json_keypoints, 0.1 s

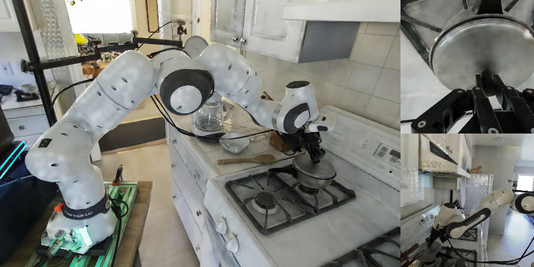R 807 219 113, 44 6 -90, -13 99 0, 20. Camera 327 -501 617, 2 88 -48, 100 -1 2
{"arm": {"points": [754.5, 212.3, 220.8, 809.9, 199.1, 113.3, 804.8, 238.7, 113.2]}}

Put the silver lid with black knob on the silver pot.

{"arm": {"points": [755.0, 211.5, 219.1, 811.8, 186.8, 111.5, 803.7, 249.6, 111.4]}}
